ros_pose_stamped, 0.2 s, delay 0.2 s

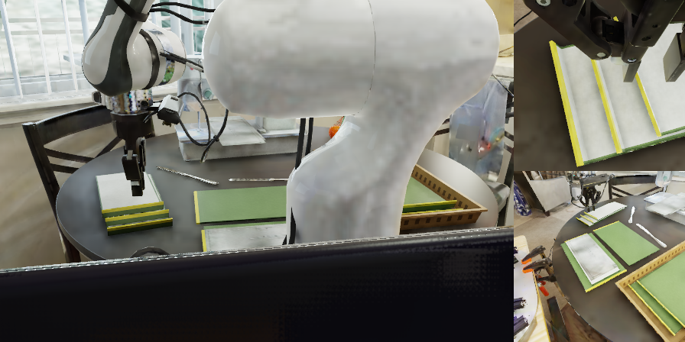R 526 252 68, 1 0 -100, 100 -6 1, 27. Camera -407 143 433, 93 -14 -34, -15 -99 0
pose: {position: {x: 0.5262, y: 0.2524, z: 0.0678}, orientation: {x: 0.728, y: 0.686, z: 0.002, w: 0.005}}
gripper: {position: 0.0271}

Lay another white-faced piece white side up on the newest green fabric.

pose: {position: {x: 0.5251, y: 0.2578, z: 0.0584}, orientation: {x: 0.644, y: 0.765, z: -0.001, w: 0.001}}
gripper: {position: 0.0273}
